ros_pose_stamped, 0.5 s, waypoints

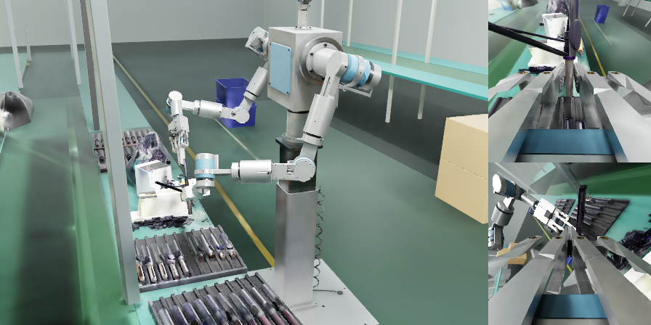R 465 -41 276, 11 84 -54, 54 -50 -67, 0. L 461 47 159, -1 -86 -51, -100 1 1, 15. Base. Camera 777 1717 920, -29 -89 -34, -95 31 0
right_pose: {position: {x: 0.4649, y: -0.0407, z: 0.2757}, orientation: {x: -0.848, y: -0.225, z: -0.182, w: 0.445}}
right_gripper: {position: 0.0000}
left_pose: {position: {x: 0.4608, y: 0.0468, z: 0.1591}, orientation: {x: 0.613, y: -0.614, z: 0.346, w: 0.356}}
left_gripper: {position: 0.0152}
base: {forward: 0.0000, left: 0.0000, turn_left: 0.000}

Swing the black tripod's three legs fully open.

right_pose: {position: {x: 0.4035, y: 0.0141, z: 0.2752}, orientation: {x: -0.847, y: -0.226, z: -0.181, w: 0.446}}
left_pose: {position: {x: 0.4609, y: 0.0466, z: 0.1596}, orientation: {x: 0.613, y: -0.614, z: 0.346, w: 0.356}}
left_gripper: {position: 0.0000}
